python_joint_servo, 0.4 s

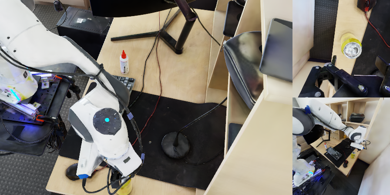R joints -38 29 4 -95 0 124 -42, 559 -379 180, 1 3 -100, -10 99 3, 88. Camera 697 -734 1120, -8 58 -81, 99 16 1
arm.servo_j([-0.664, 0.505, 0.066, -1.667, 0.006, 2.171, -0.730])
arm.gripper.move(0.088)

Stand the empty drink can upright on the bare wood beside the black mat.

finish()
